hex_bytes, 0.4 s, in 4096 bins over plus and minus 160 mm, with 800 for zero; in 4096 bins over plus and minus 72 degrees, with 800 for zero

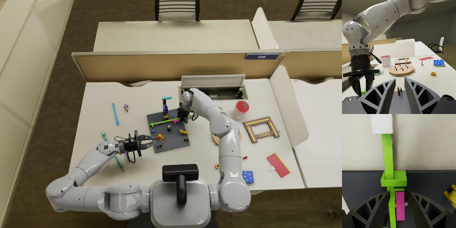R 63 1234 644, -25 97 -6, 24 0 -97, 28. L -84 1095 439, 97 2 23, 23 11 -97, 23. Camera 1272, 1 87 48, 100 -1 0

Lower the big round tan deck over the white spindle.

7FD8067927FB7FE800AD7800800800800800800B9B
